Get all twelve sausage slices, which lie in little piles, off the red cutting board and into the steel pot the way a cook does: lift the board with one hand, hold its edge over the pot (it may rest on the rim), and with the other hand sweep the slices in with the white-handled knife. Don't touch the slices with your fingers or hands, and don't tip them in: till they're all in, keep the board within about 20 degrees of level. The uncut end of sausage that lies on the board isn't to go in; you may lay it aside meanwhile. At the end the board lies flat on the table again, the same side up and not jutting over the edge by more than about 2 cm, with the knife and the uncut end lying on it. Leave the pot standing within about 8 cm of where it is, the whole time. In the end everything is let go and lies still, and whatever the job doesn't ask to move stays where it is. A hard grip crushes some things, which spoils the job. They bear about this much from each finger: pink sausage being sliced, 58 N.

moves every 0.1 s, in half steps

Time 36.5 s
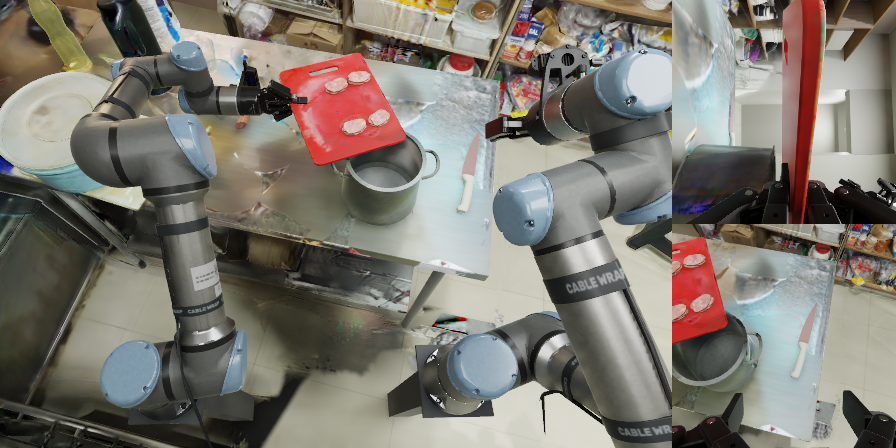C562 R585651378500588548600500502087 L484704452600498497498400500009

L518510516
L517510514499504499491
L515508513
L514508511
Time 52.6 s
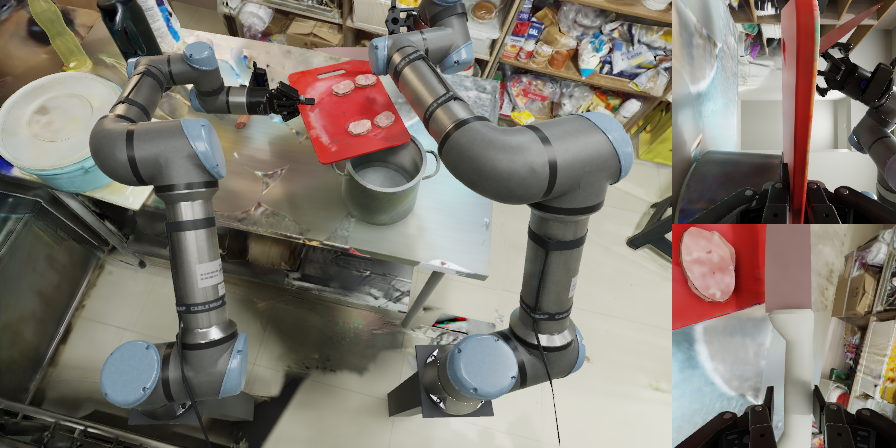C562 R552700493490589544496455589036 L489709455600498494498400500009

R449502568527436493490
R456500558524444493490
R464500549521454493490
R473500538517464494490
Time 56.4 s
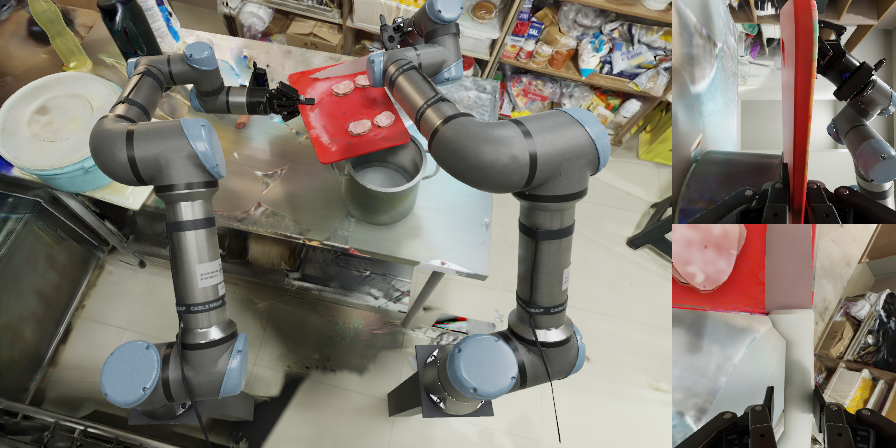C562 R545708502478583551466444576036 L489709455600498494498400500009

R497512497
R499512499
R497512500
R499510499
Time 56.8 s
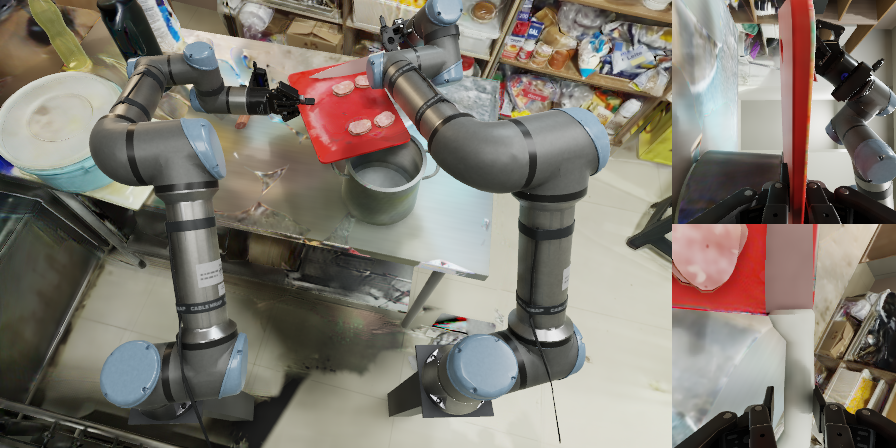C562 R545709502478583551466444576036 L489709455600498494498400500009

R497510497
R497508497
R497508497
R497506497
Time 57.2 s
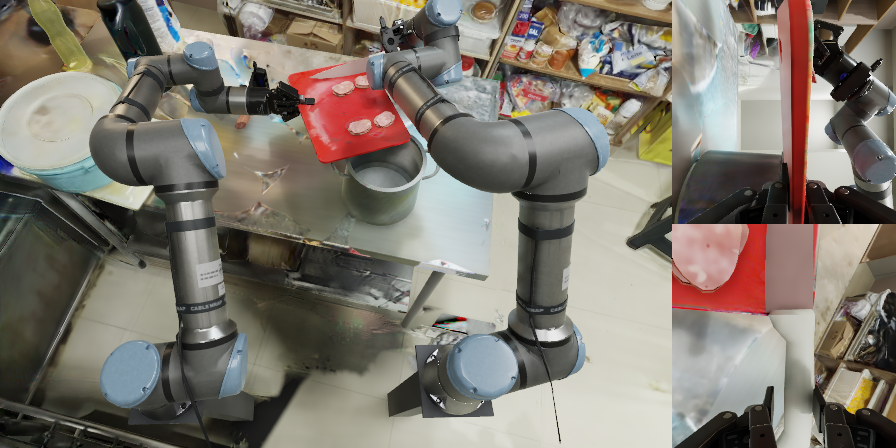C562 R545710502478583551466444576036 L489709455600498494498400500009

R499506499
R497506500
R497504500
hold
hold
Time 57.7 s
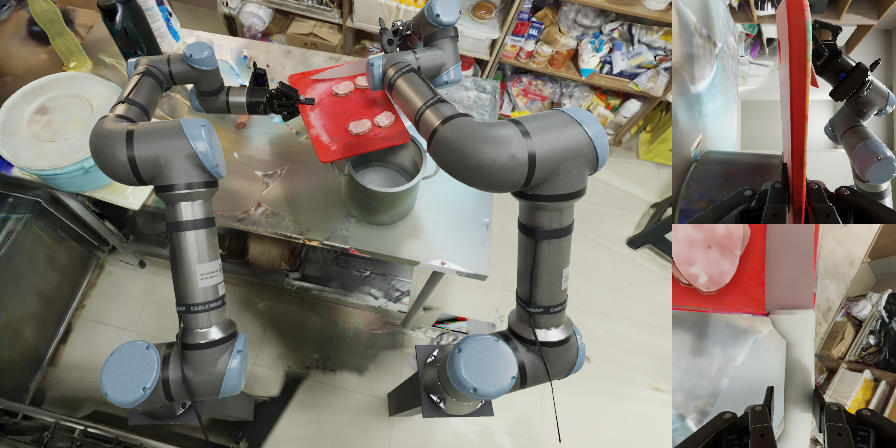C562 R544711502478583551466444576036 L489709455600498494498400500010

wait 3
R504496501501502499490
R506492503503502497490
R511486506504504493490
R517480509506504489490
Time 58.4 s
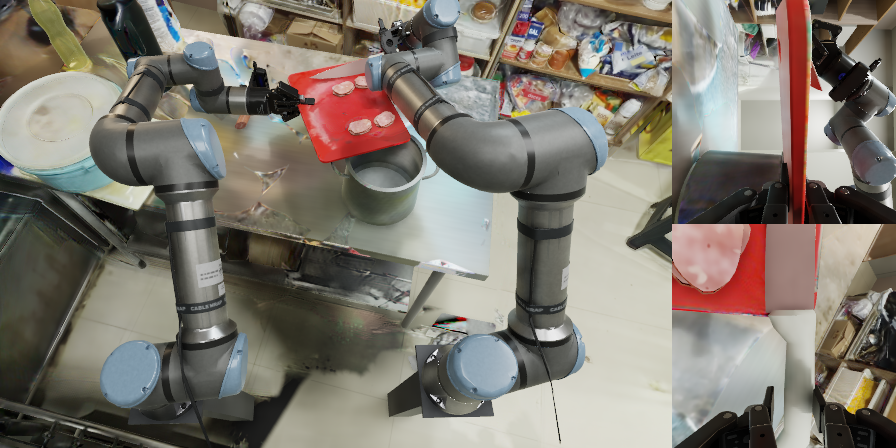C562 R545711502480583552466444576036 L489709455600498494498400500010

R517480506507504487490
R516480504509506486490
R513482501507506487490
R510488499507506487490
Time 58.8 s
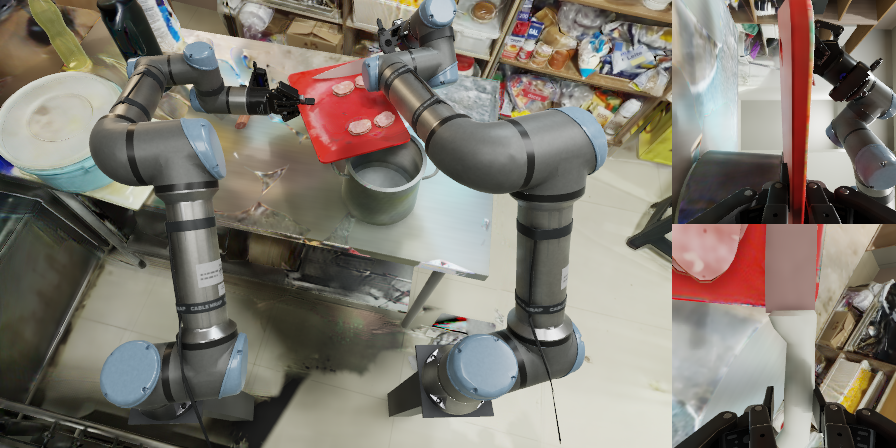C562 R546710503485583554464445575036 L489709455600498494498400500009

R509492497507506490490
R506494497506506492490
R506494497504504496490
R504494499
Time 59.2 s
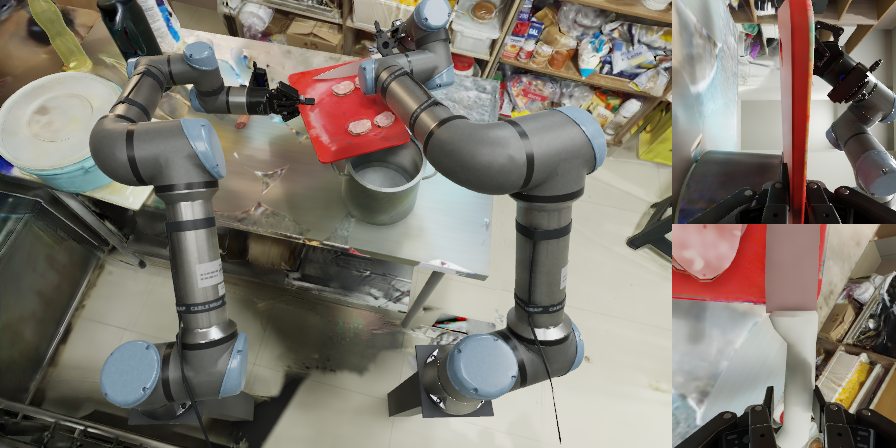C562 R547709503490582556464444575036 L489709455600498494498400500009

R504494499
R503494500
R503494500
R500494500
R500494500
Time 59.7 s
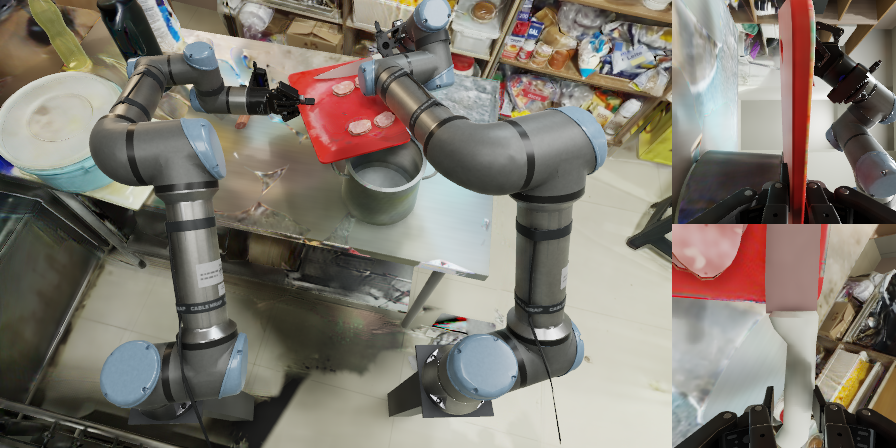C562 R547709503490582557464444575036 L489709455600498494498400500009

R500496500
hold
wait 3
R500496500507502496490
R500490500513502493490
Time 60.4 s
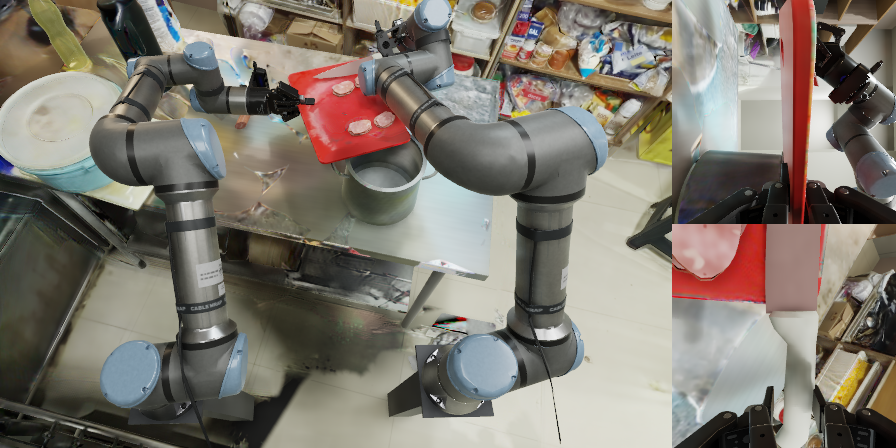C562 R547708503490581557464443574036 L489709455600498494498400500009

R501484499523504486490
R500480497530506482490
R501486493526506483490
R503494489520506486490
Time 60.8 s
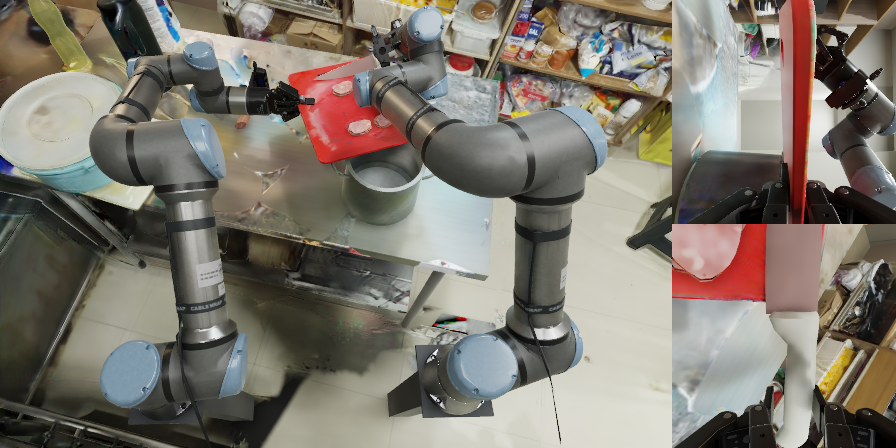C562 R547706502496575565462438569036 L489709455600498494498400500009

R506498480513506490490
R507500473507504493490
R509500469504502496490
R510500468
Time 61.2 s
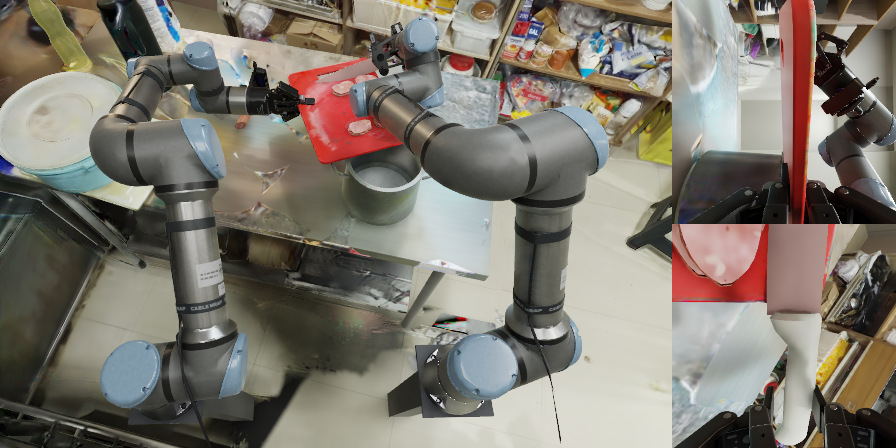C562 R548706500500573569461437567037 L489709455600498494498400500009

R509500472
R507500473
R506500475
R507500476
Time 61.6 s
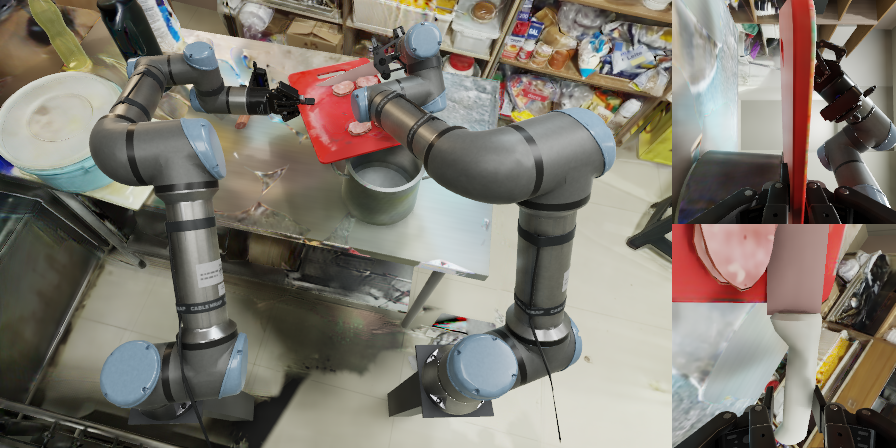C562 R549706496500573569461437567037 L489709455600498494498400500009

R506500480
R504500482
R504500482
R504500482
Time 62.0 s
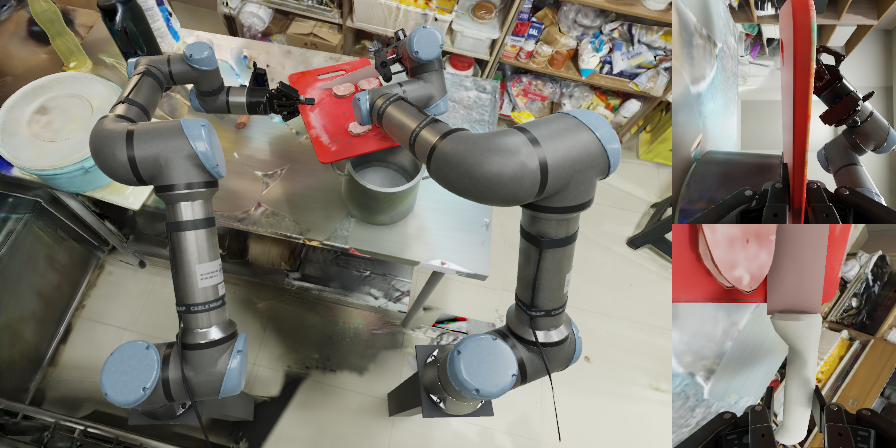C562 R550706494500572569461437567037 L489709455600498494498400500009

R504500484
R504500484
R503500489
R503500489
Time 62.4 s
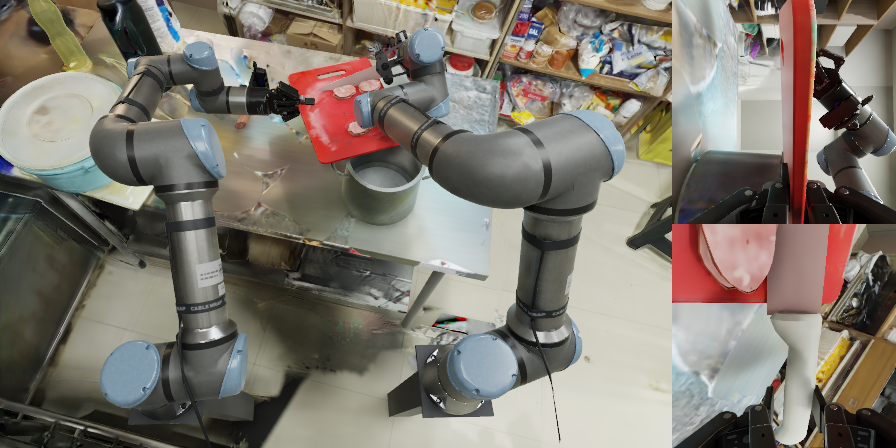C562 R551706492500572569461437567037 L489709455600498494498400500009

R501500490
R501500490
R501500490
R501500490
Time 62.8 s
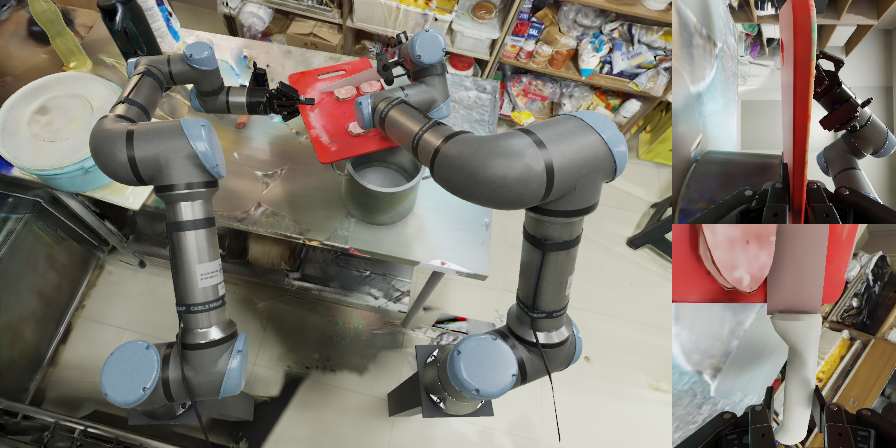C562 R551706491500572569461437567037 L489709455600498494498400500009

R503500492
R503500492
R501500493501502499490
R501500493
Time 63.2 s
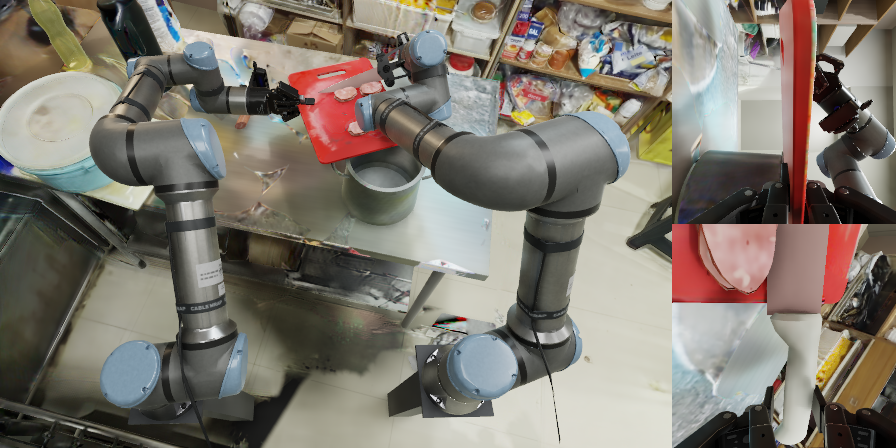C562 R552706490500572569461436567037 L489709455600498494498400500009

R501500493
R501500493
R501502493
R501502493
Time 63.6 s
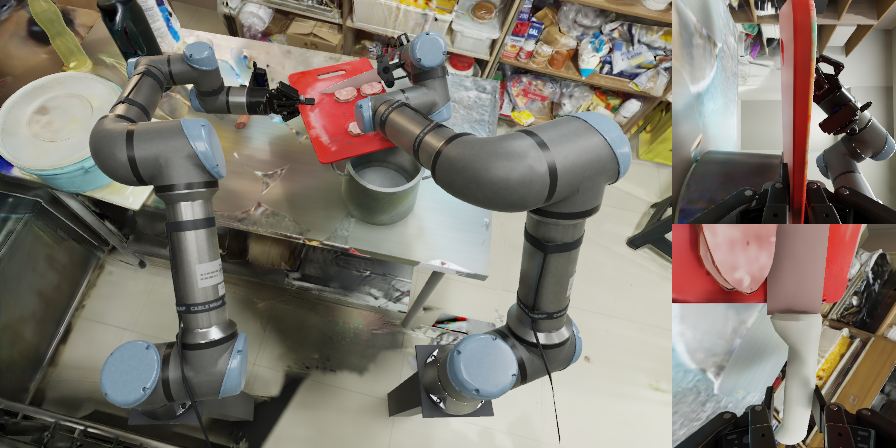C562 R552706489501572569461436567037 L489709455600498494498400500009

R501502493
R500500494
R500500494
hold
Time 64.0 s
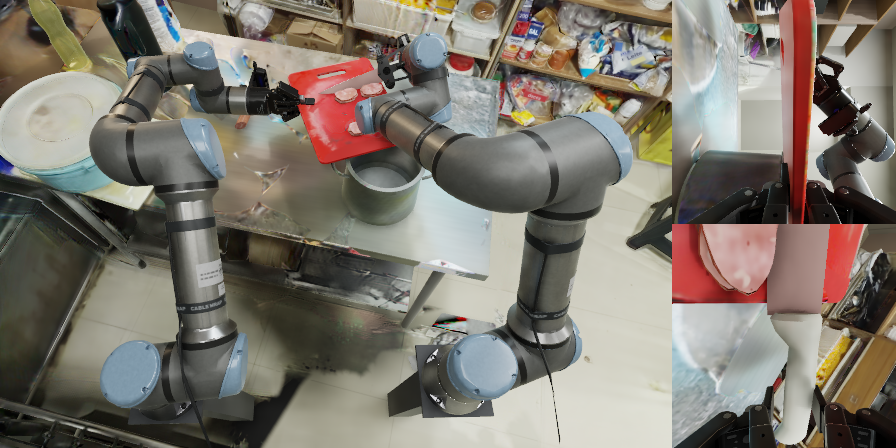C562 R552706489501572569461436567037 L489709455600498494498400500009

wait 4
R500502497
R501502493
R504502484499502499490
R510502476499504499490
R511500469499506499490
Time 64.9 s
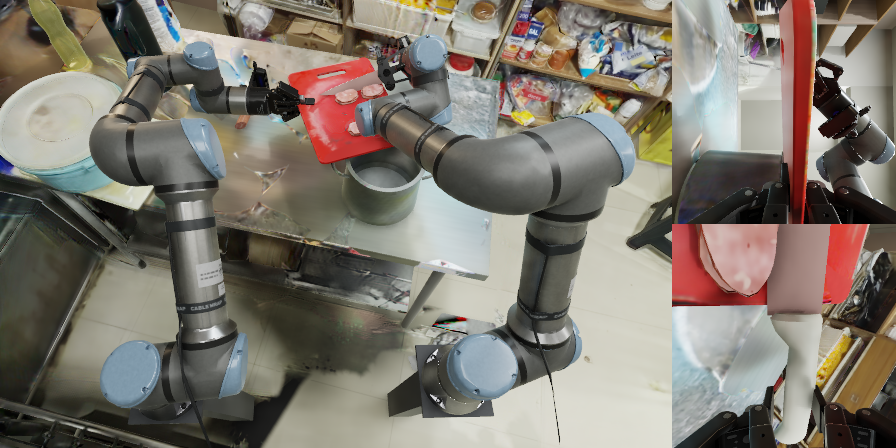C562 R552706487502572569462437567037 L489709455600498494498400500009

R514500463500508500490
R516500459500508500490
R516500459500508500490
R517500458500506500490
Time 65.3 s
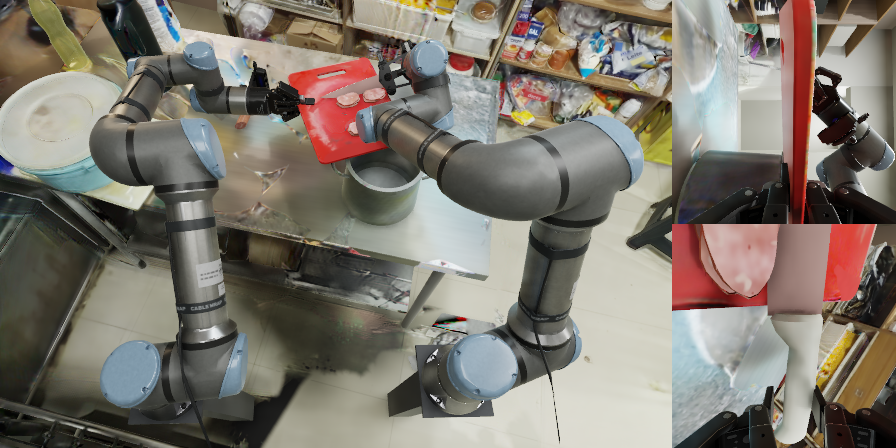C562 R554706482504572569464437568037 L489709455600498494498400500009

R517500458
R516498456500504500490
R516498456
R514498458
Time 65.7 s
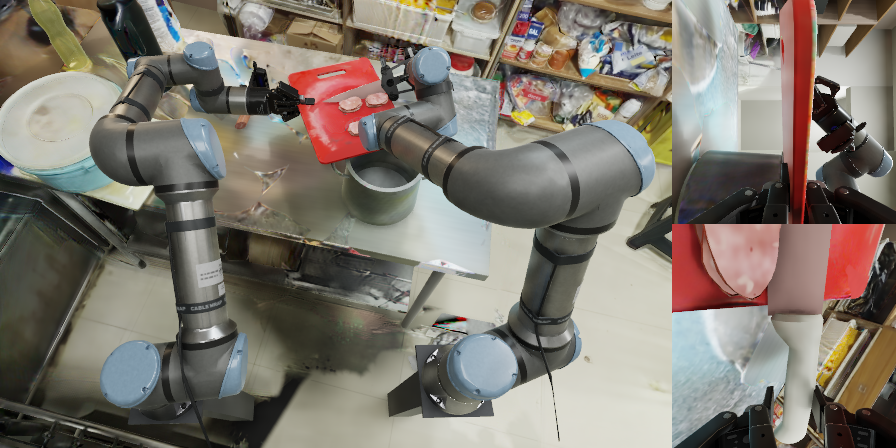C562 R556706477505572569465437569037 L489709455600498494498400500009

R514498458501504499490
R514498458
R514498458
R516498456
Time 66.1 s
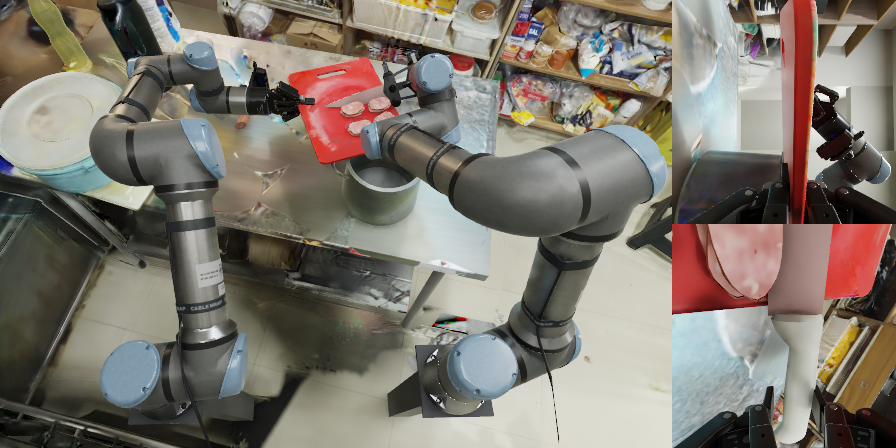C562 R558705472507572569465437569037 L489709455600498494498400500009

R516498456
R516498456
R514498458500502500490
R514498458
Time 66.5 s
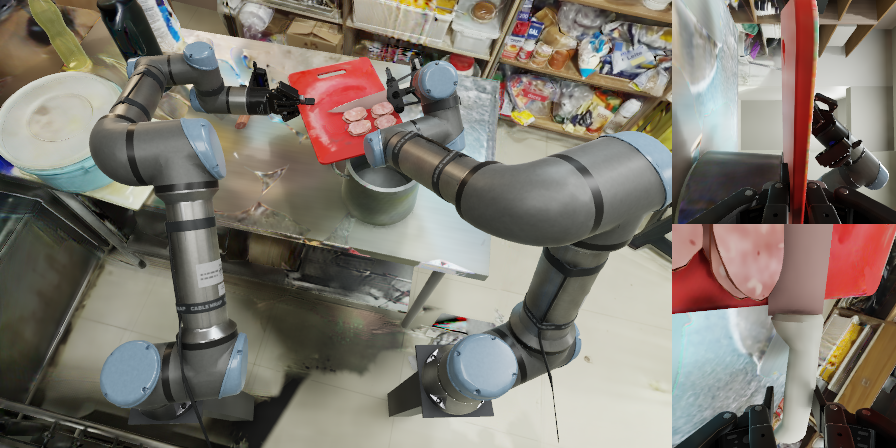C562 R560705467507572569466437569037 L489709455600498494498400500009

R514498458
R516498456500504500490
R516498456
R516498456
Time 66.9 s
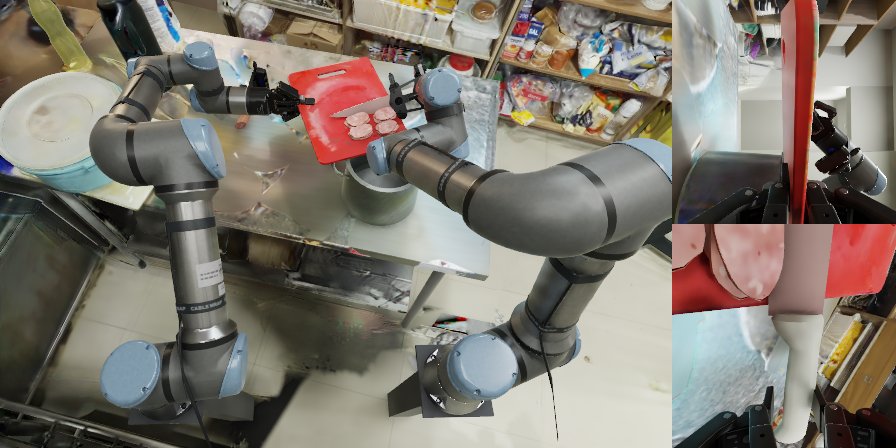C562 R561705461508572569466437570037 L489709455600498494498400500009

R516498456
R514498458500502497490
R514500458
R514500458
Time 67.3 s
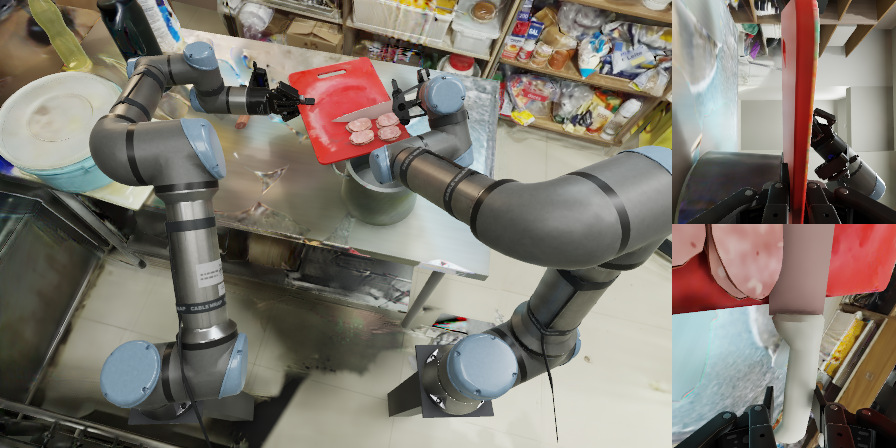C562 R563704456509572569467437570037 L489709455600498494498400500009

R514500458
R516500456
R516500456
R516500456
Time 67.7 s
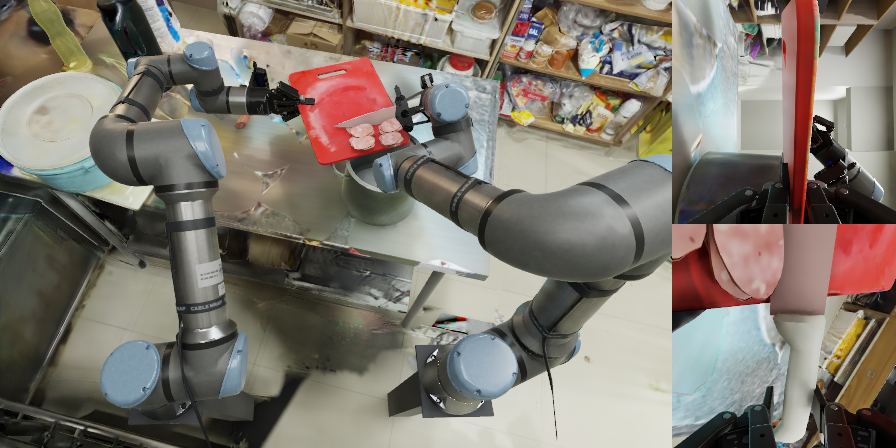C562 R565704451509572569466437570037 L489709455600498494498400500009

R516500456
R514500458
R514500458
R514500458
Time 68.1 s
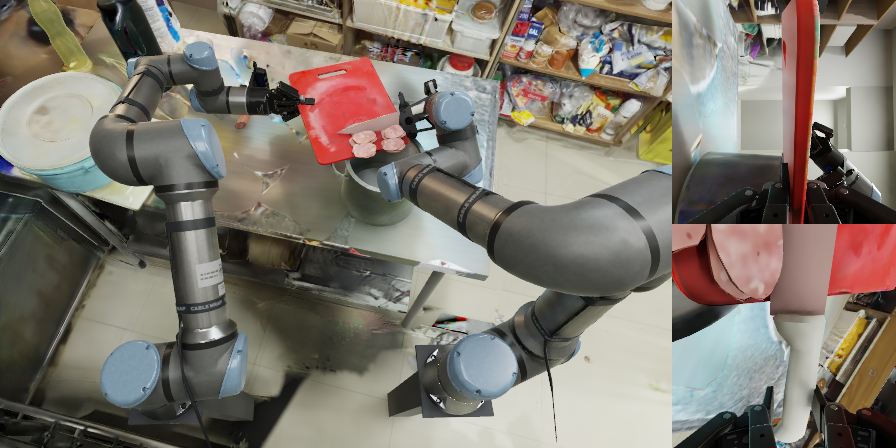C562 R567704446509572569466437570037 L489709455600498494498400500009

R514498458501500499490
R513498456
R513498456
R513496459500498497490
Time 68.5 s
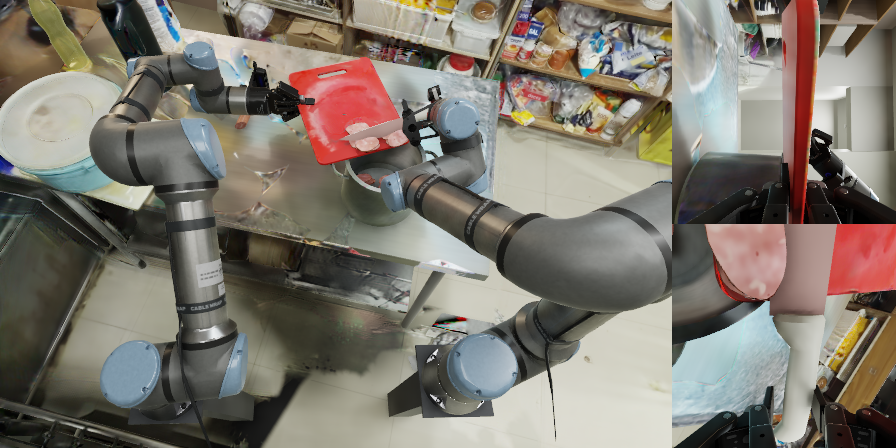C562 R568704441510571570466437570037 L489709455600498494498400500009

R513494462
R510484473500500497490
R507476482
R504458493501506499490
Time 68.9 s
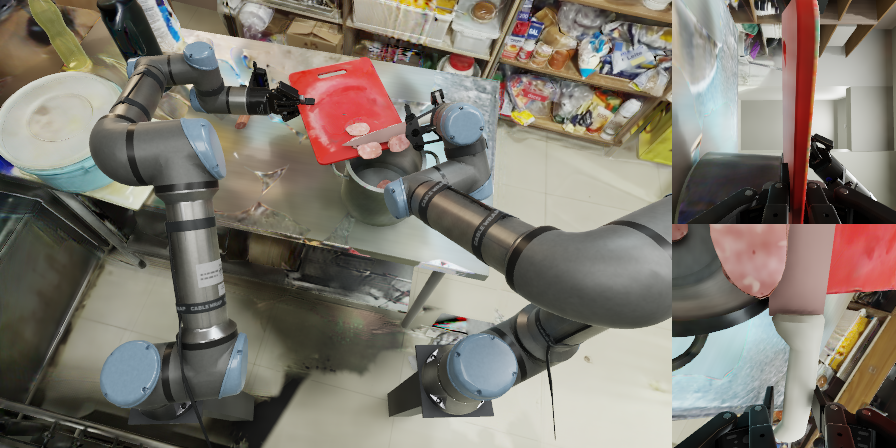C562 R569702437510571570465437569037 L489709455600498494498400500009

R501442501501510499490
R500434506500512500490
R500434508500512500490
R500450506500508500490
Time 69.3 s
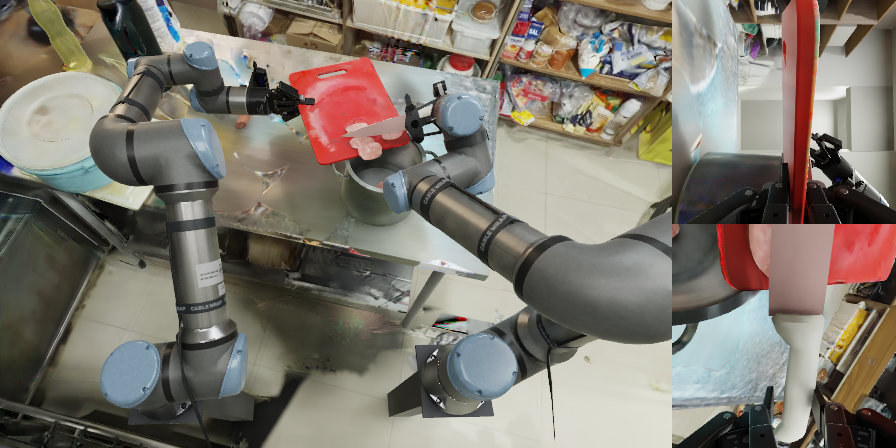C562 R570695437513571569468437571037 L489709455600498494498400500009

R500466506
R500480503
R500490503
R500494503
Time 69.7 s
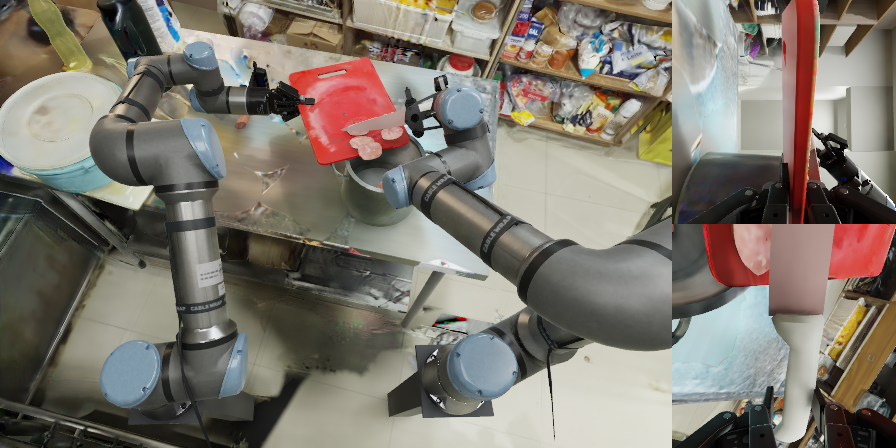C562 R570692437515571569469437571037 L489709455600498494498400500009

hold
hold
hold
hold
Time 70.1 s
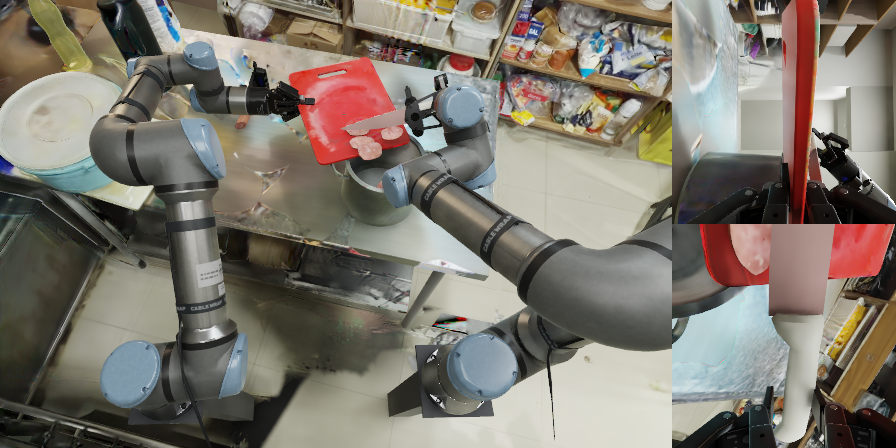C562 R569692438515571569469437571037 L489709455600498494498400500009

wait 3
R497506508
R494508517
R490510527501496501490
R487512535
R486514540503494500490
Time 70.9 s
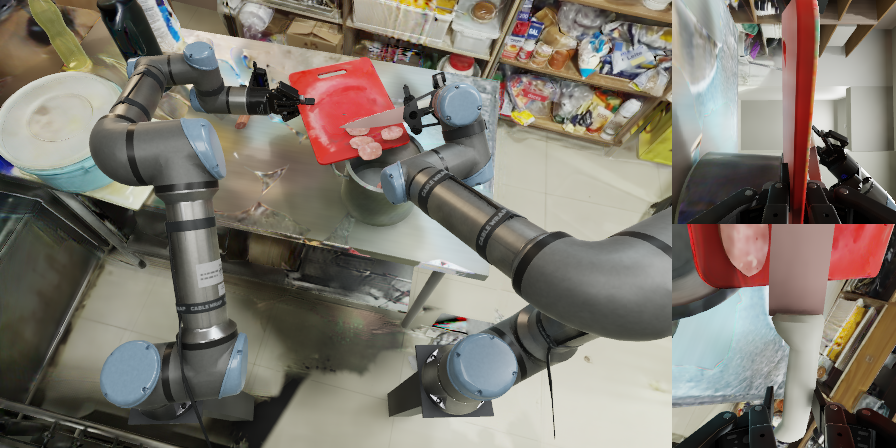C562 R568693440514571570469437571037 L489709455600498494498400500009

R486514542503494500490
R488512537503494500490
R488512537501494501490
R487512538501494501490
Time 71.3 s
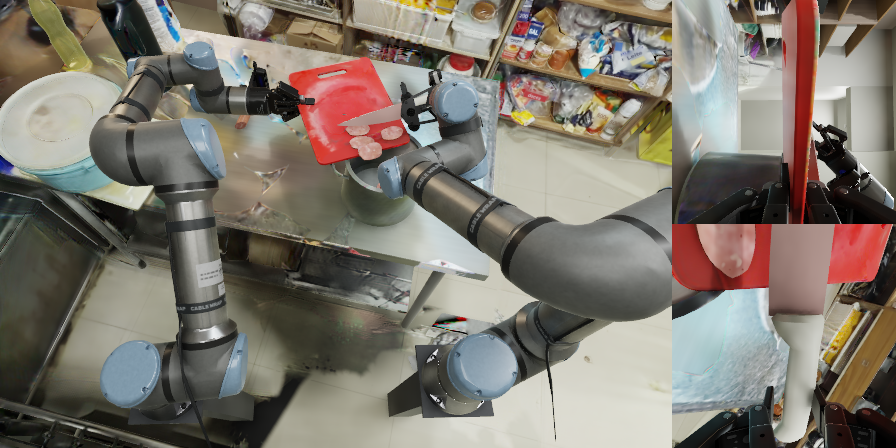C562 R567694445512570571467436569037 L489709455600498494498400500009

R487512541501494501490
R484514544501494501490
R486512542503494500490
R486514542503494500490
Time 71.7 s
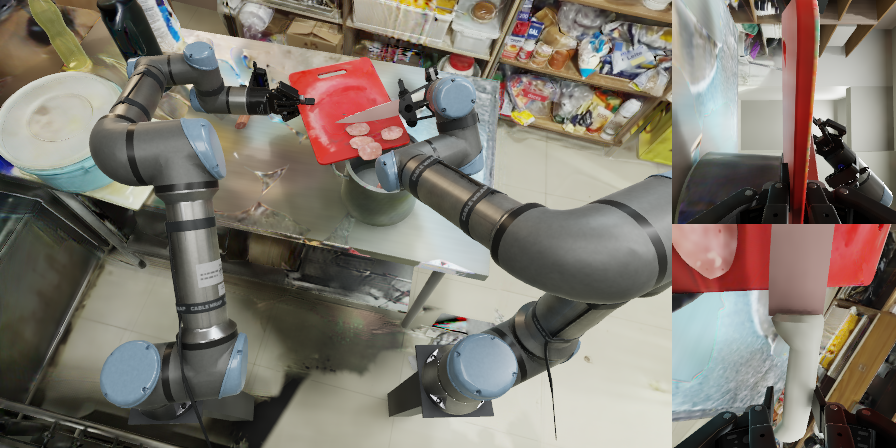C562 R565696450510569571466435568037 L489709455600498494498400500009

R486514542503494500490
R484514544503494500490
R484514544501494501490
R486514542501494501490
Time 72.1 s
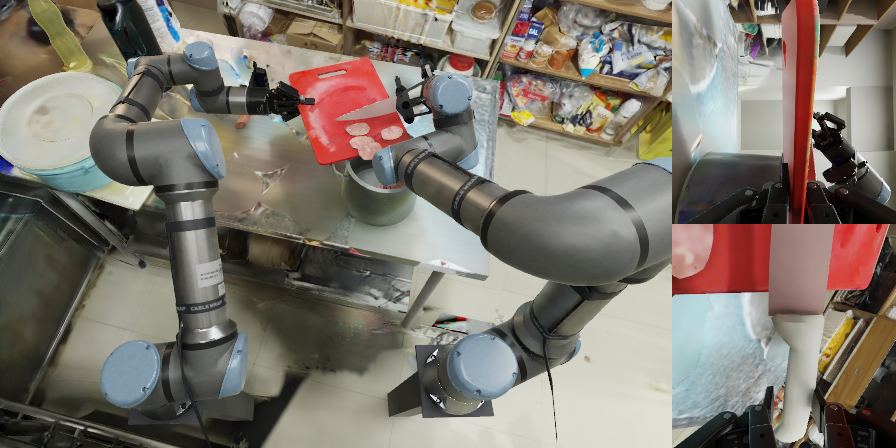C562 R563698455508569572464434567037 L489709455600498494498400500009

R486514542501494501490
R486516542501494501490
R486516542503494500490
R486518542503494500490
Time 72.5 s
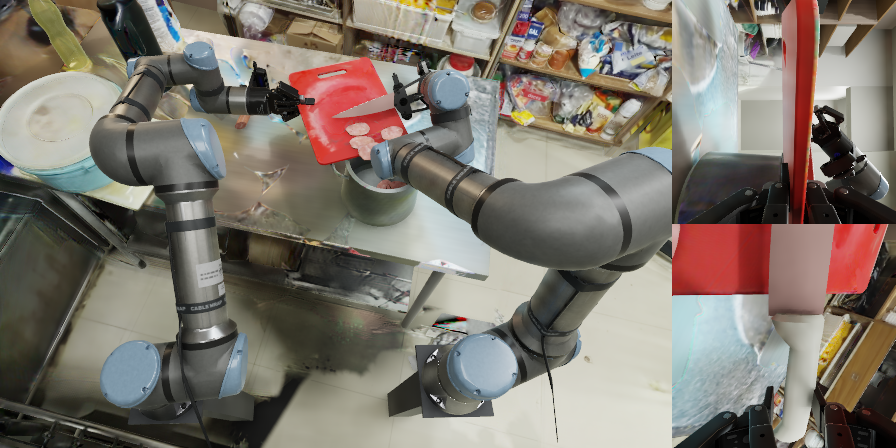C562 R562699460506568573463434565037 L489709455600498494498400500009

R486522540503494500490
R488528537
R490526530
R493528521
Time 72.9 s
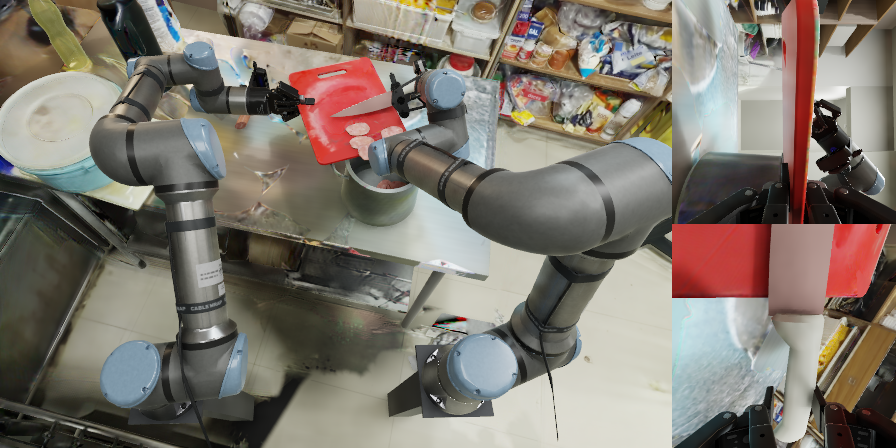C562 R560702465505568573462433564037 L489709455600498494498400500009

R494528514501500499490
R499526504503502497490
R501522499503504497490
R504518487503504497490
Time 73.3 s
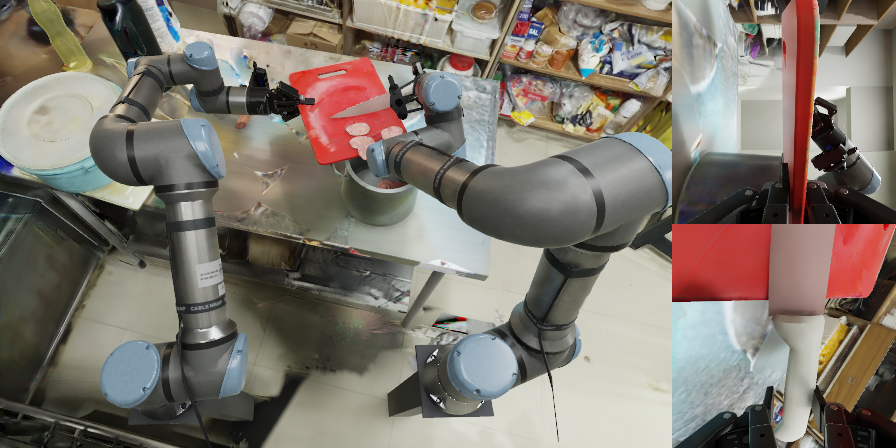C562 R560705466505567574462433563037 L489709455600498494498400500009

R506516477
R507512470501502496490
R510506465
R510500462
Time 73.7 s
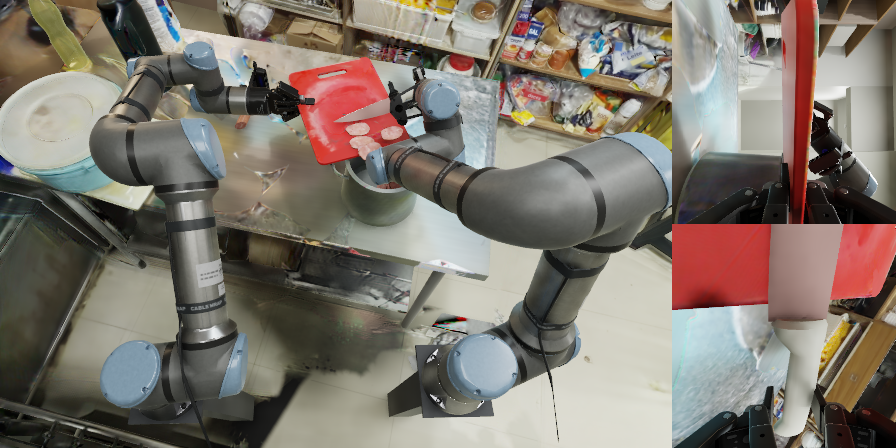C562 R561707463507566574462433564037 L489709455600498494498400500009

R512500460
R510498459501502499490
R510498459
R512498458
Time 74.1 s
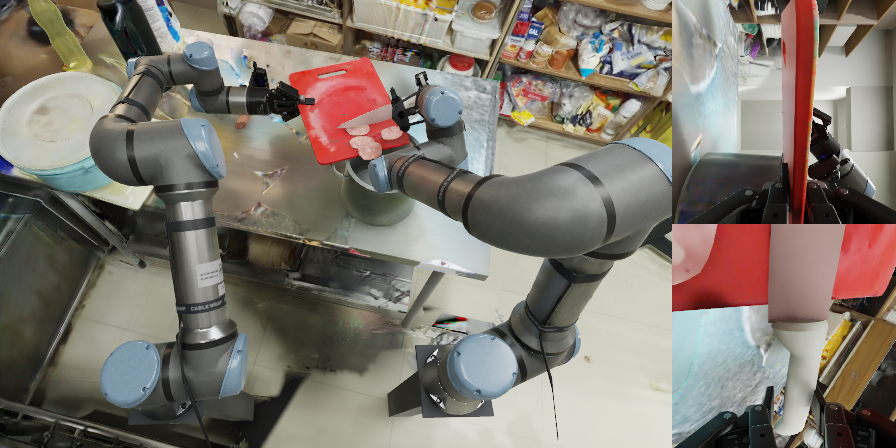C562 R563707458508566575462433564036 L489709455600498494498400500009

R512498458
R513498459
R513498459501502499490
R512498460
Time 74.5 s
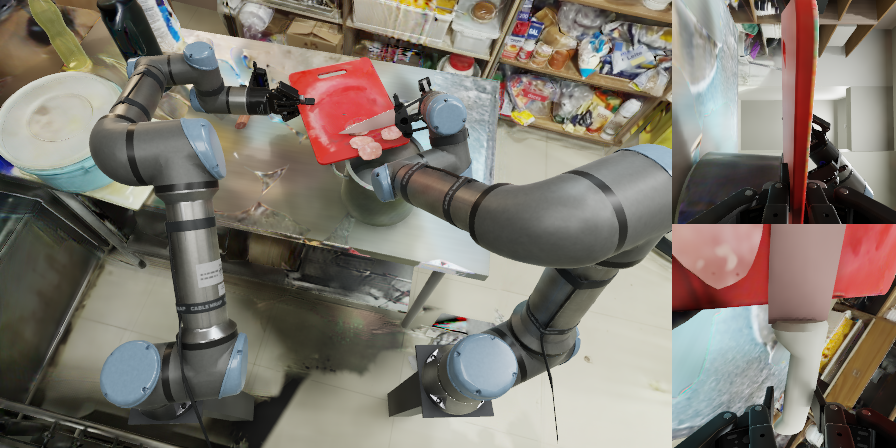C562 R565707453509566575462433564036 L489709455600498494498400500009

R510498459
R510498459
R510498459
R512498458501502499490
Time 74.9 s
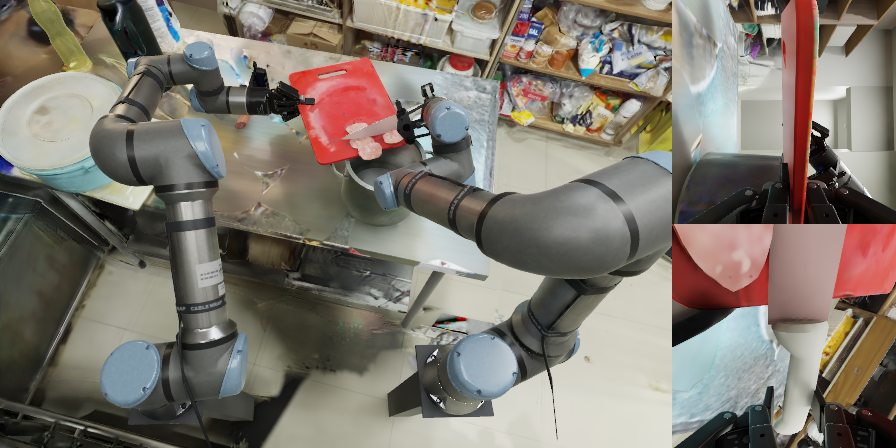C562 R566707449510566575462433564036 L489709455600498494498400500009

R513498459
R513498459
R513498459
R512496460500500497490
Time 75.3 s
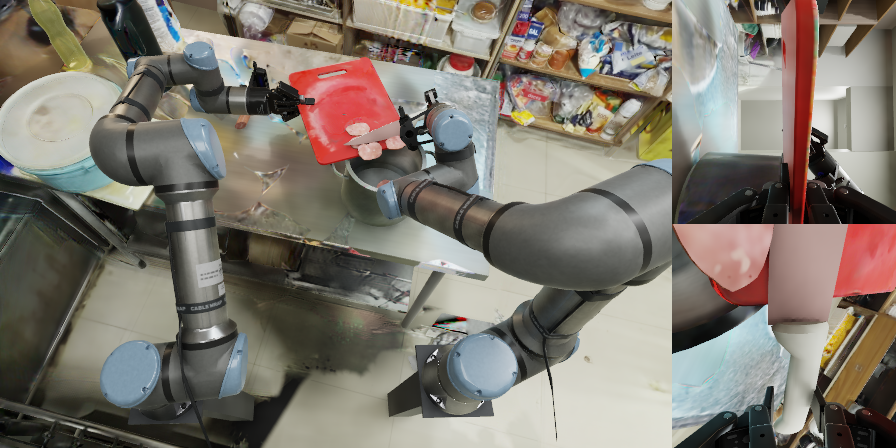C562 R568706444510565575462433564036 L489709455600498494498400500009

R510494462
R507490468501502499490
R507486473
R504470484501506499490
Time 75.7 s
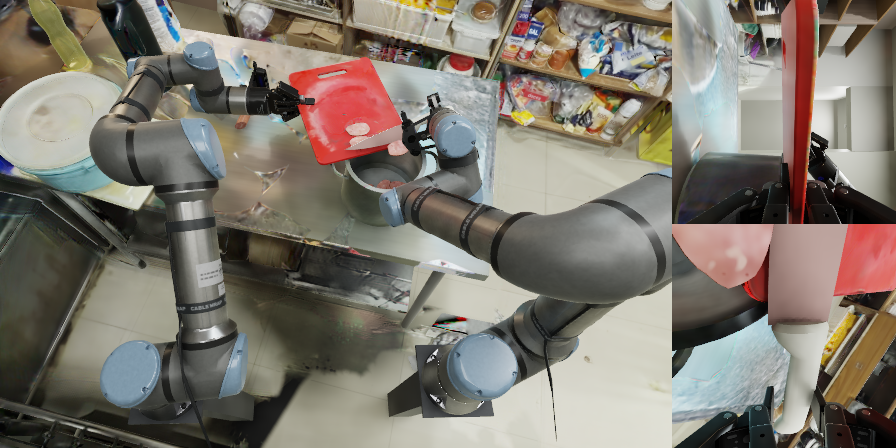C562 R569705440511565575462433564036 L489709455600498494498400500009

R503454494501510499490
R501440501501516499490
R500428508500518500490
R499438510500516500490
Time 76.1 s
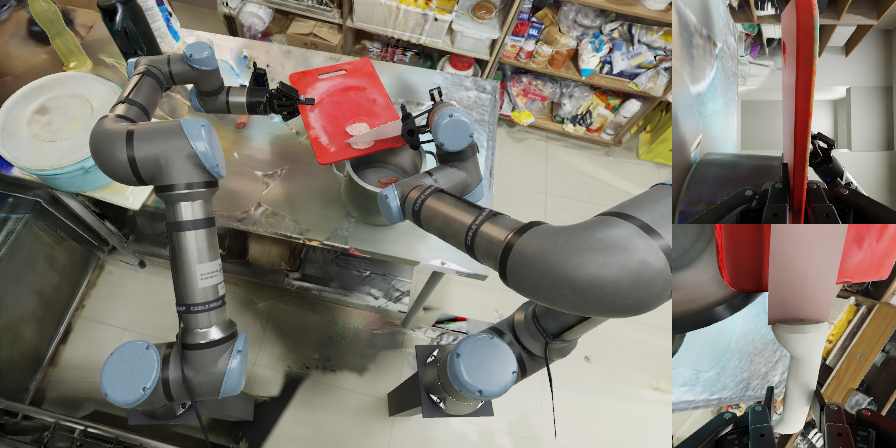C562 R569700440516565575465433566036 L489709455600498494498400500009

R500450508500514500490
R499466504500508500490
R500478503
R499488501
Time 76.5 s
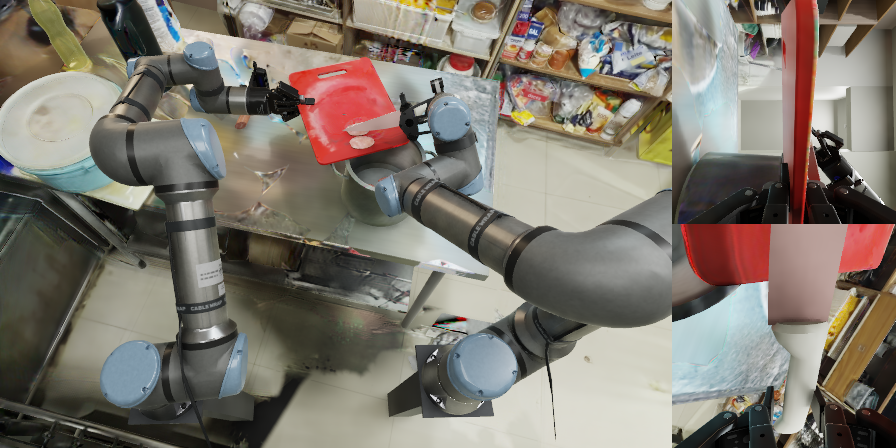C562 R569695441519565574468433567036 L489709455600498494498400500009

R499492501
R497496500
R497496500
hold
hold
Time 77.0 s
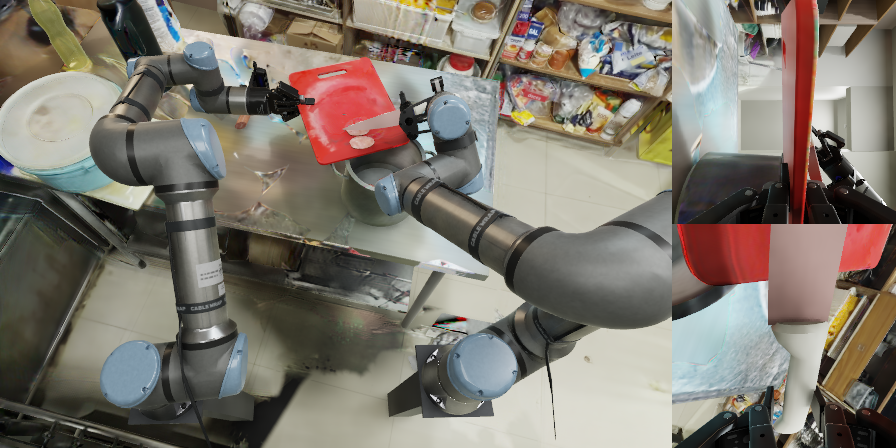C562 R569694441519565574468433567036 L489709455600498494498400500009

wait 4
R499502510
R496504518500498497490
R493506530500496497490
R491510537499494496490
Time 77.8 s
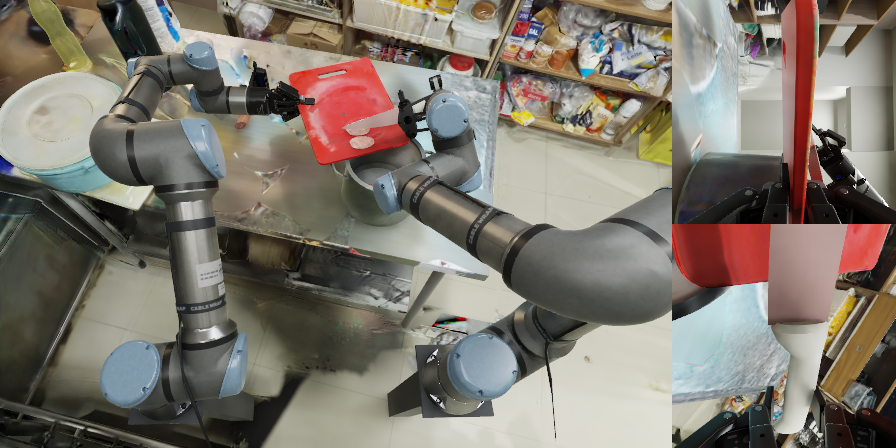C562 R568694442519565574468433567036 L489709455600498494498400500009

R491512542499492496490
R488512545497492494490
R491510540499494496490
R491510540499494496490
